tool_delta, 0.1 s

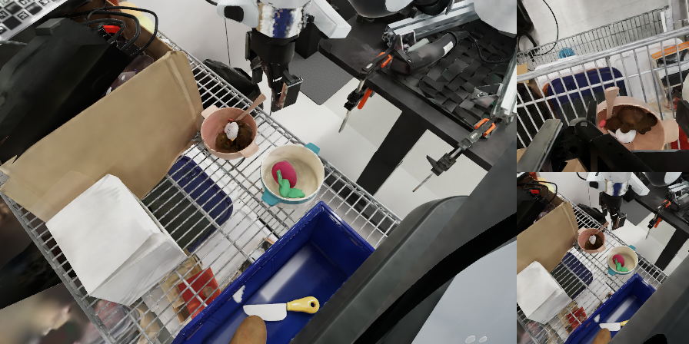R 16 491 422, -7 100 0, 49 3 -87, 75. Camera 611, 0 89 45, 100 0 0

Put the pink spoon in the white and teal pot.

R492487494497504502501
